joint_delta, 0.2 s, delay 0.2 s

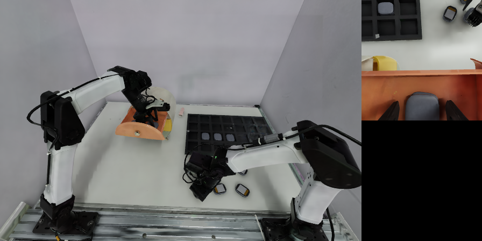R joints 68 103 59 -36 4 22, 135 -89 24, 12 12 -98, -72 69 0, 66. L joints -28 120 119 -79 26 64, 349 127 197, -7 -46 -89, -99 11 2, 59. Camera -174 2 672, 75 1 -66, 2 -100 2

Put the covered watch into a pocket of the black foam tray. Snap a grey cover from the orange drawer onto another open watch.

R500500500500500500470 L500500500500499500476
